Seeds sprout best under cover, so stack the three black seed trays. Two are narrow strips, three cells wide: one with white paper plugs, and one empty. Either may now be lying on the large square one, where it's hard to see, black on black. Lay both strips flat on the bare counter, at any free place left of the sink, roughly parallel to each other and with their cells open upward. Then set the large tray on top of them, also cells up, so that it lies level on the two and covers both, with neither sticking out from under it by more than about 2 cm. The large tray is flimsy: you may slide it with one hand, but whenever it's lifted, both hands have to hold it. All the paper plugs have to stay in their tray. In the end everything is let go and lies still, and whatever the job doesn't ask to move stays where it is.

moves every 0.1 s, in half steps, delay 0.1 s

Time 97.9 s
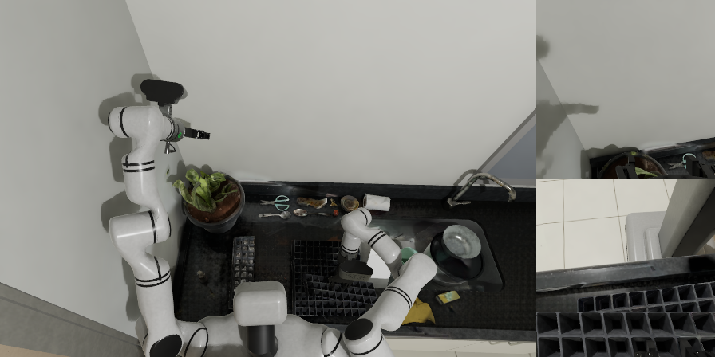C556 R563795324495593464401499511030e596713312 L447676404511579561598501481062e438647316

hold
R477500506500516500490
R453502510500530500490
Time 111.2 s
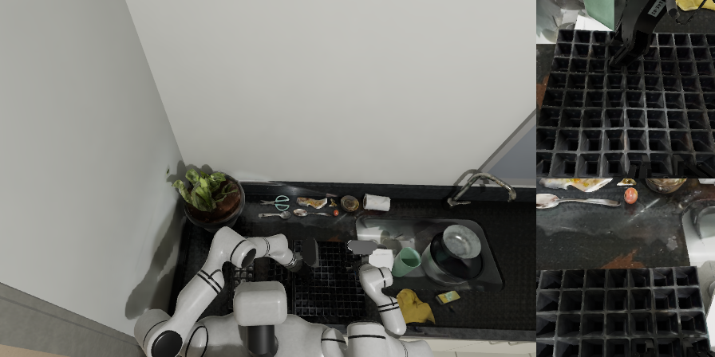C556 R582813354501591542600500497033e593745266 L542813341547588499497500400031e480694323

R502464500 L500464500500500502490
R503446504 L501444504
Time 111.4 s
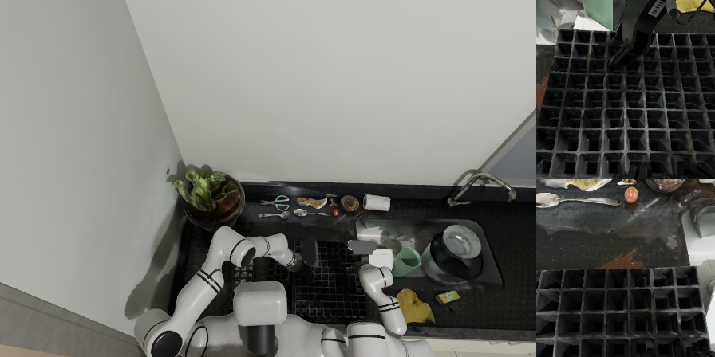C556 R582810353501591542600500497033e594744267 L542809340546589498497500400031e480691322

R503440504502500502490 L501438504
R489444506 L487442506502500502490
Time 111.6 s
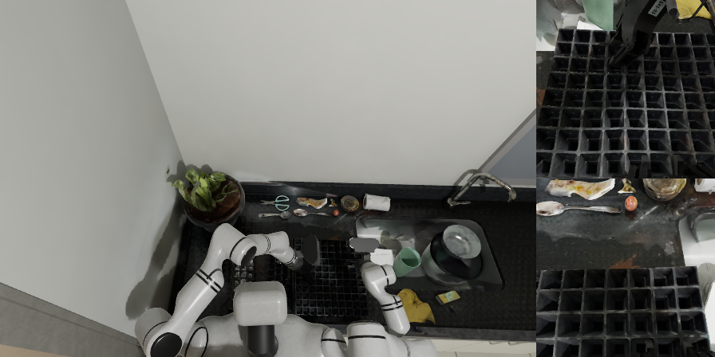C556 R582805353500591542600501497033e595743268 L542805340546589499497500400031e480686322

R475450507 L473448507
R451472509 L451470509503498504490
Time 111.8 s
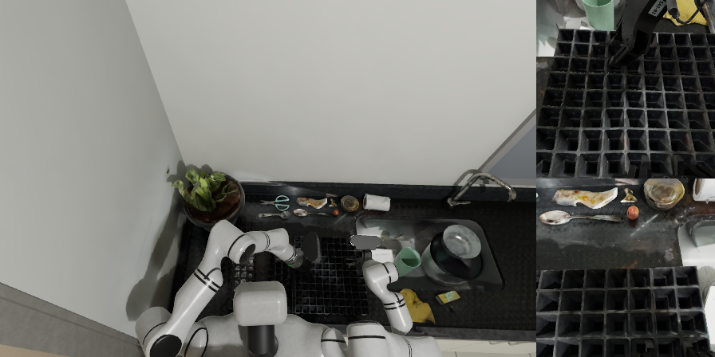C556 R580799353500591542600502497033e596742271 L540798341545589499497500400031e478680321

R435490512 L435490510
R443500508 L442498506
